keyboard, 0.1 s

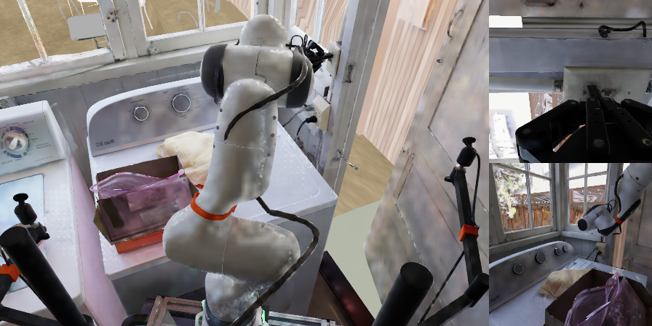R 287 582 1154, 92 2 39, -1 100 -1, 0. Camera 892, 0 68 73, 100 0 0

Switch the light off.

> f3
